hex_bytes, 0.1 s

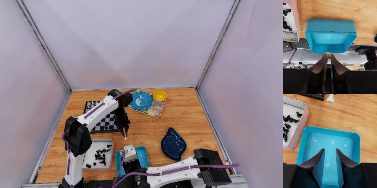R -47 757 221, -24 47 85, 95 -8 31, 24. L -86 726 347, 11 97 -23, 96 -4 28, 8. Camera 886, 1 74 67, 100 -1 0

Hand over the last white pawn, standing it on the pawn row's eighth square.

81F7E57BF817808814B9E97C7F27CC7CF93B885FA4
